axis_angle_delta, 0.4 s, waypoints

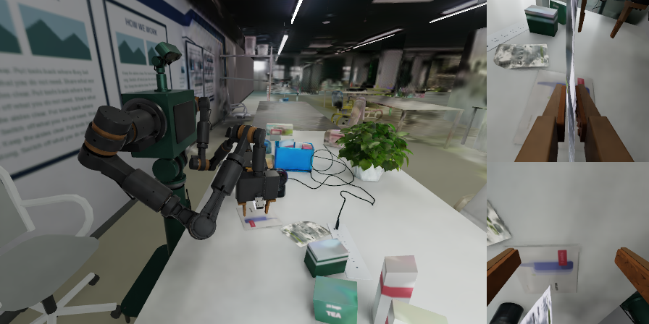R 402 -259 117, -4 8 -100, -95 -30 1, 72. L 393 -57 142, 27 -82 -50, -91 -38 14, 6. Camera 429 -985 567, -9 94 -34, 100 10 0

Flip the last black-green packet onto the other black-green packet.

right position: 0.0 0.0 0.0; gripper: 7.2
left position: 0.0 0.0 0.0; rotation: -0.27 0.82 0.50 23.5; gripper: 0.1
